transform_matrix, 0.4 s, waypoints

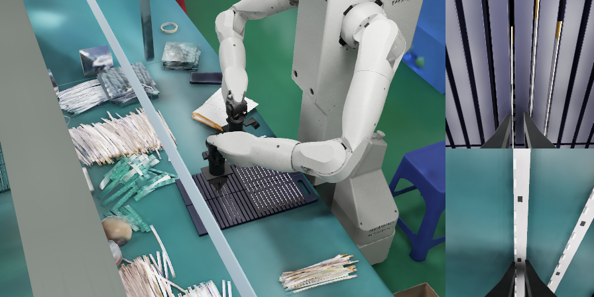R 372 -76 13, 0 0 -100, -17 99 0, 8. L 525 103 25, -2 -1 -100, -100 4 2, 12. Camera 1083 1425 1556, -29 -67 -68, -92 40 0
right matrix: -0.986 -0.166 0.003 0.372 -0.166 0.986 0.001 -0.076 -0.003 0.000 -1.000 0.013; gripper: 0.008
left matrix: -0.041 -0.999 -0.016 0.525 -0.999 0.041 -0.006 0.103 0.006 0.016 -1.000 0.025; gripper: 0.012

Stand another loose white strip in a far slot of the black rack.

right matrix: -0.992 -0.113 0.050 0.376 -0.110 0.992 0.060 -0.067 -0.056 0.054 -0.997 0.053; gripper: 0.003
left matrix: -0.048 -0.999 -0.004 0.529 -0.999 0.048 -0.008 0.101 0.009 0.003 -1.000 0.035; gripper: 0.014
